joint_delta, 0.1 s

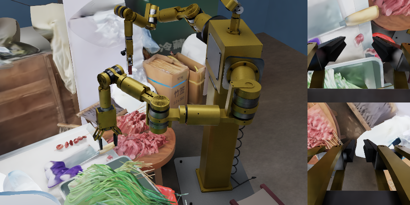R joints -38 34 67 -97 70 124 35, 430 -452 237, 1 2 -100, 5 -100 -2, 19. L joints -2 79 -3 -41 -89 92 28, 571 241 230, 2 -5 -100, -96 -27 -1, 59. Camera 497 1558 1369, -9 -82 -56, -99 11 0

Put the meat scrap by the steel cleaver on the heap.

R500500500500500500500499 L545526523548513463428501
